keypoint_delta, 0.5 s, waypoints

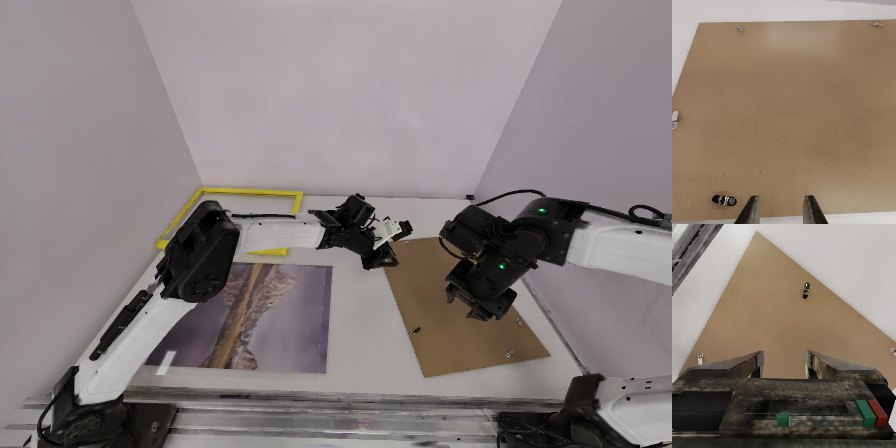R 261 452 271, -2 99 13, -69 -11 72, 34. L 160 506 443, 80 60 8, 10 0 -100, 26. Camera 590, 1 66 76, 100 -1 0

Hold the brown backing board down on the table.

R448553524508496465499508472 L507539520498500492504501484
